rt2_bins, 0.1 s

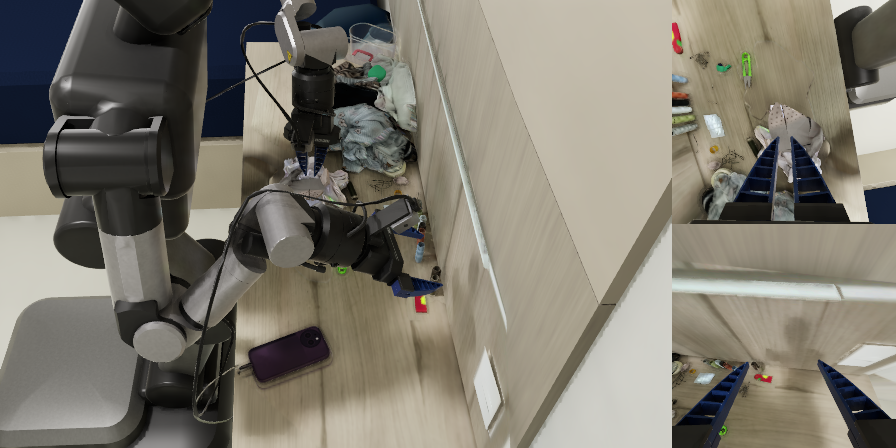R 444 -216 261, 83 13 -54, 15 -99 -1, 102. L 259 149 123, -6 -30 -95, -98 20 0, 16. Camera 255 -863 1149, 4 64 -77, 100 -6 0

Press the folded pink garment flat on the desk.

0 128 128 128 128 128 128 0 130 131 131 128 128 128 215
